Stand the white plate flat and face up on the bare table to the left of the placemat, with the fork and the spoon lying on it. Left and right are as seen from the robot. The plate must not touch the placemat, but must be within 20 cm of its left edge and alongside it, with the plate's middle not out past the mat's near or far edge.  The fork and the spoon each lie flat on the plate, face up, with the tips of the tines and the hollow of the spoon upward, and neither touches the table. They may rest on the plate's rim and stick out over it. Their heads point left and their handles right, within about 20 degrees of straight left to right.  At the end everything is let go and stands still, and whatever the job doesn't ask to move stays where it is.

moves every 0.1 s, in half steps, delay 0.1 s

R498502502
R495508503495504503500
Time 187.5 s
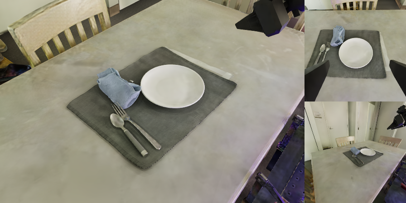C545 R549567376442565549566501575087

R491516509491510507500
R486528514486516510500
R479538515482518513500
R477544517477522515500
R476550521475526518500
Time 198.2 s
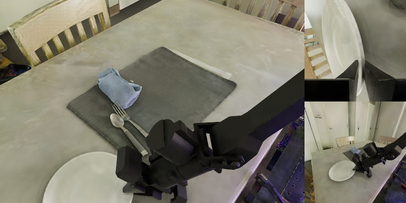C545 R485635315425566499566575500004

R504518499500500488497
R506520499500500488497
R506520499500500488497
R506518501500500490496
R506516501500500490496
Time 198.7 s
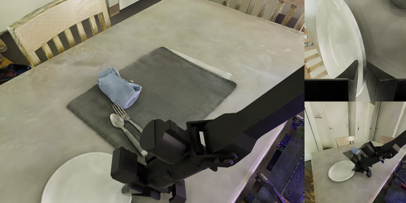C545 R484636315429570499570571500005

R506520499500500488496
R506518499500500490496
R508516499501498494495
R508514499
R508516499
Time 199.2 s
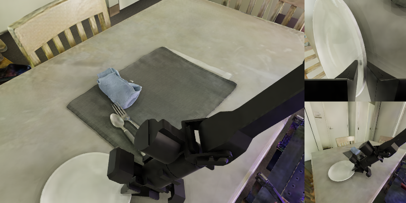C545 R484637315431573499573569500006

R508516501
R510516500
R508512499
R506508501
hold
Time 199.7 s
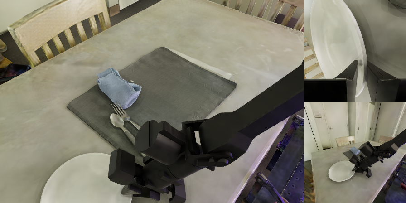C545 R484638315432573499573568501006

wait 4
R500500500500502500517
R502502500500502498517
R502500500500500500515
R494490501
R510482500
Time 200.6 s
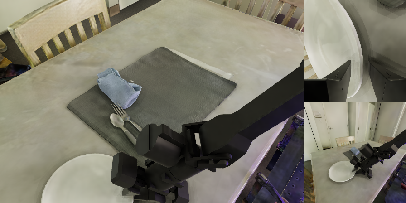C545 R486640315434575500575566501024

R524472500
R542450501
R551434500
R530454501
R508482499
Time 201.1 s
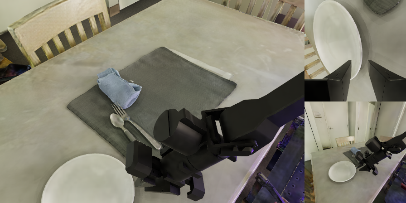C545 R494630315433575500575567501023

hold
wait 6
R497500506502500498500
R493502517511496494500
R487504532524492488500
R482508550533488481500
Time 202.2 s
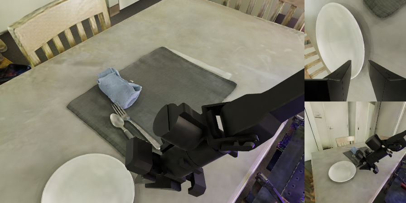C545 R493629317435576502576565505023

R482508562541484474500
R485504570545480471500
R488502573546476465500
R494500574542474462500
R501498571539474462500
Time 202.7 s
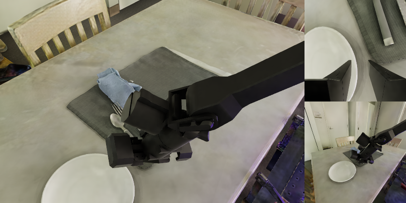C545 R489630333453586521585537538023

R506496566534476463500
R510494554530478466500
R510494542521482473500
R506496525511490483500
R503500509505496493500
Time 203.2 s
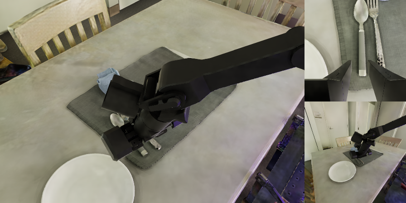C545 R491629347472590535580502559023

hold
hold
hold
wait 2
R499510504
R498524510
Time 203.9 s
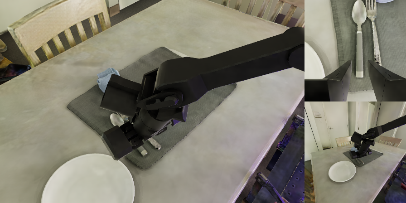C545 R491629348473590536580500560023

R498530512500498500500
R498522510
R497518508
R495520507
R494522509
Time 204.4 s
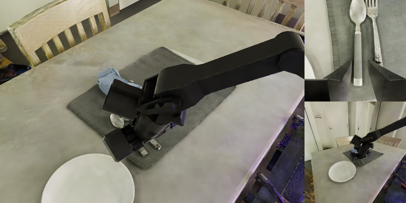C545 R490635350473589536580500561023

R493522509
R493518507
R493514507
R497512506
R497510504
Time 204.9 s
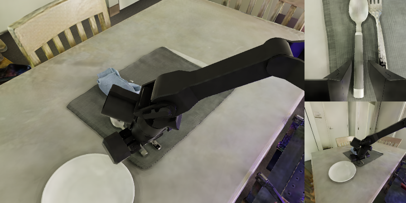C545 R489640352473589536580500561023

R500506502
hold
R500500500500500500477
R500500500500500500477
R500500500500500500490
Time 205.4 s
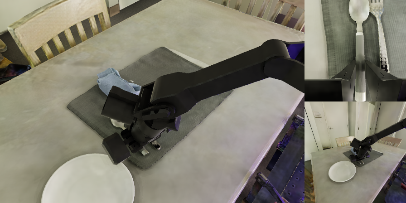C545 R489641352473589536580500561010

R500500500500500500491
R500500500500500500491
hold
R500484500
R500470500
R510436487
R520410477
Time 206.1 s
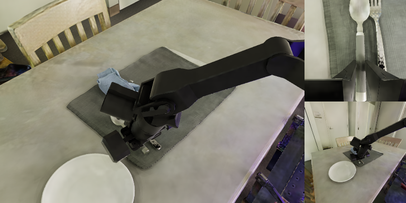C545 R489637352473590535579500561010

R515438482
R505478493
hold
hold
hold
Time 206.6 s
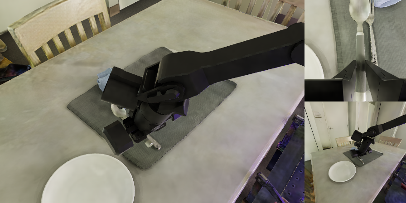C545 R491627349473590535579500561010

hold
R498500500
R496502497498494498491
R493504491499484496491
R488504484499476494491
R487504480499468492491
R484504475497462491491
R482506471497458491491
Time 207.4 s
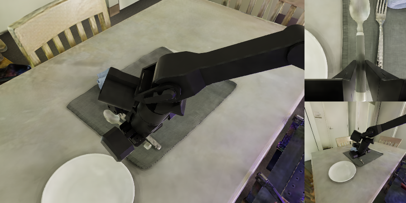C545 R489628346471591529567497574010

R483508467498452489491
R481508465498448489491
R480504460497444491491
R480504460499442496491
R482504459498440498491
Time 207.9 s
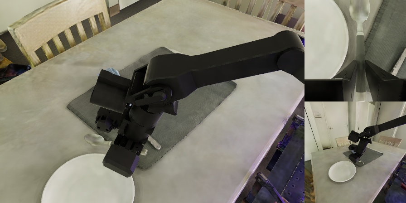C545 R484630338469594514530496595010

R480504458498438498491
R480502458498438500491
R485500457500438502491
R487500457499440504491
R486500459499442506491
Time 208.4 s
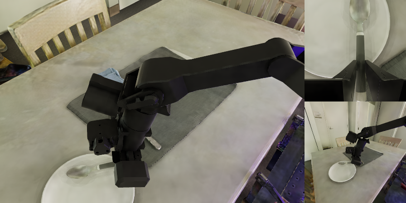C545 R480631328467594494477498597010

R486498461499446506491
R489496466499450508491
R491498468499454508491
R492498472499460508491
R494496477501466508491
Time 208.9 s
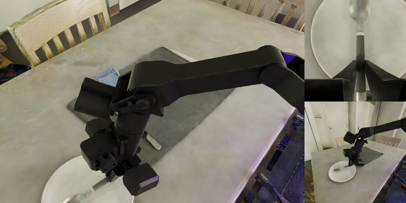C545 R477630320467592478438496578010

R495496479499472508491
R497498483499480506491
R498498489499488504491
hold
hold
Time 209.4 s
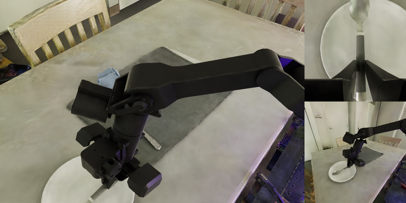C545 R476630316467590472425493566010

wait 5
R498506502
R496510501
R494512499
R494512499
R494510499
R496510499
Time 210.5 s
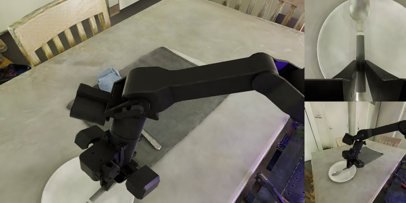C545 R475632316467590471425493565010

R496508499
R496508499
R496508499
R496508499
R498506500
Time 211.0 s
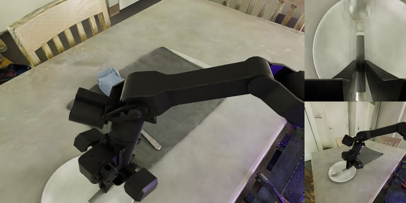C545 R474634316467590471424494565010

R500508498
R500512500
R500508500
R500508500
R500510500
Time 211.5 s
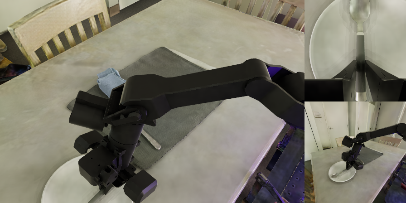C545 R474636316467590471425493565010

R500506500
R500504498
hold
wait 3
R500500500500500500514
R500498500500500500514
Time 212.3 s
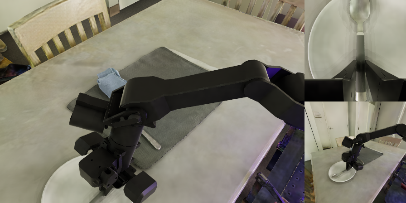C545 R474637316467590471424493565010

R500498500500500500513
R500494500
R507486505
R513474510
R520460515
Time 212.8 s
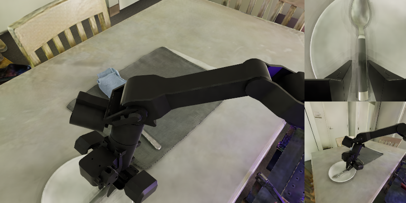C545 R475635316467590471424494565022

R522448518
R515466510
R505488505
hold
hold
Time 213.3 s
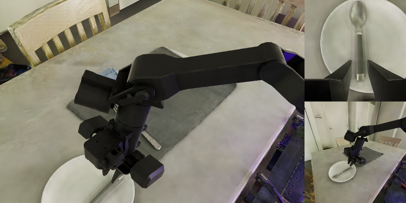C545 R477627319467590471425493565022

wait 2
R500500502500502498500
R501502504500508498500
R502504512501516496500
R505508519503524496500
R506504525503532496500
R507508530503538494500
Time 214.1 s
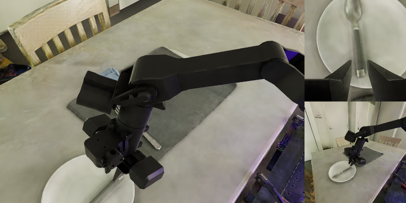C545 R478629321466591476433494574022

R508506538503544494500
R512506540505548497500
R513506543504554499500
R517506543502556500500
R521504546502560502500
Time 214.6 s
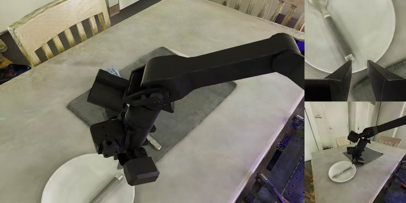C545 R481630330463593494467493594022

R523504548501560504500
R525502546503562507500
R527502545503562509500
R529500545502560512500
R530498543502558514500
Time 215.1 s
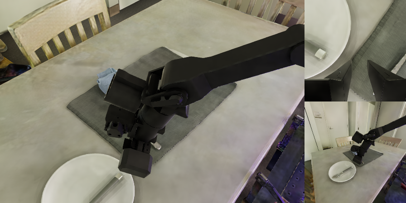C545 R487631341461591517519490598022

R532498542500556514500
R531496535499552516500
R529496533501546516500
R528496529502540514500
R524498526502534512500
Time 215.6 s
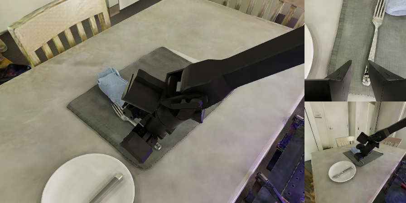C545 R495630350462585535561494579022

R519496519500528512500
R514496512500520510500
R509496509501512506500
R503498505502506502500
hold
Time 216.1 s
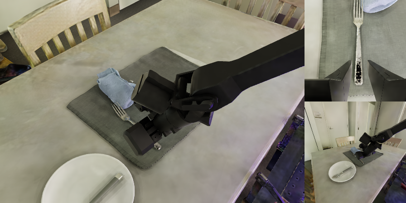C545 R499630354462582543574499567022

hold
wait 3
R495510505
R490520511
R488524512
R488524514
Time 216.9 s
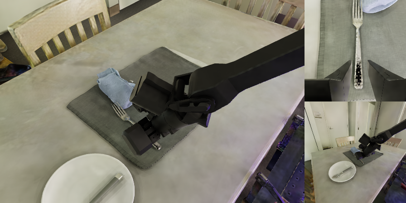C545 R498632356463582544575499566022

R490518511
R490516511
R491518509
R490520511
R490522511
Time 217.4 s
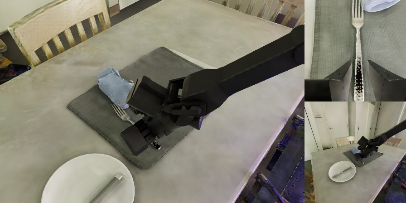C545 R495637358463582544575499566022

R490518511
R491514509
R495510505
R496508501
R496504501
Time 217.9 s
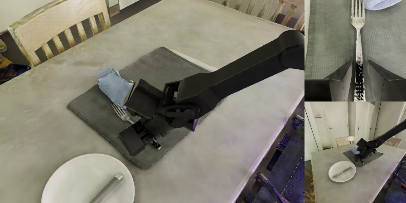C545 R494640360463582544575499566022

R498504500
R500502500500498500478
R500502500500498500478
R500502500500498500491
R500502498500500500493
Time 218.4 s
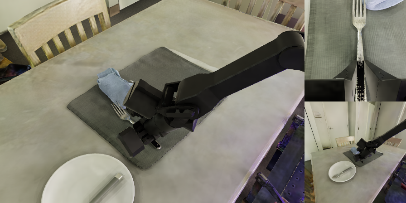C545 R493641361462582544574499567008

R502500500500500500493
R500500500500500500493
R500486500
R500470498
R510436487
R520408477
R515436482
